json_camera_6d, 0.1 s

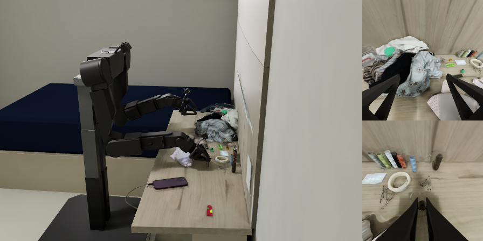R 134 191 1762, 81 58 12, -10 33 -94, 15. L 84 -60 2111, 92 38 4, -10 34 -94, 99. Camera 824, 0 -94 -34
{"right": {"position": [0.134, 0.191, 1.762], "rotation": [0.579, -0.746, -0.329, -0.103, 0.333, -0.937], "gripper": 0.015}, "left": {"position": [0.084, -0.060, 2.111], "rotation": [0.374, -0.859, -0.349, -0.097, 0.338, -0.936], "gripper": 0.099}}

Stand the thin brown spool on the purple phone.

{"right": {"position": [0.128, 0.167, 1.751], "rotation": [0.582, -0.744, -0.329, -0.105, 0.333, -0.937], "gripper": 0.001}, "left": {"position": [0.085, -0.059, 2.114], "rotation": [0.374, -0.859, -0.350, -0.097, 0.339, -0.936], "gripper": 0.099}}
